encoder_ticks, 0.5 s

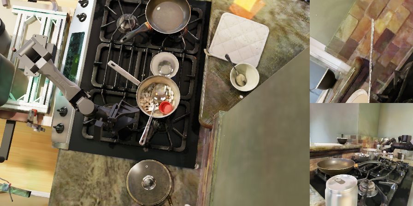R joints -35 117 67 49 -28 56, 513 -228 172, 99 -13 0, -8 -55 -83, 60. Camera 627 -425 1582, -3 18 -98, 99 15 0
1646,3378,2811,2610,1734,2683,60

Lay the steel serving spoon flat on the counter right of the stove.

1644,3386,2811,2609,1741,2687,60
